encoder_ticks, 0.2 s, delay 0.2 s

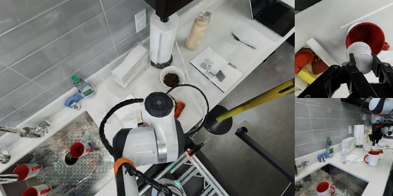R joints -34 -33 8 -165 5 131 -8, 287 -145 183, -2 -1 -100, 40 92 -1, 31. Camera 229 -60 849, 26 -21 -94, -61 -79 0
1660,1668,2145,169,2109,3539,1956,31

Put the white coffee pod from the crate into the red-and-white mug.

1684,1631,2153,142,2130,3535,1974,0
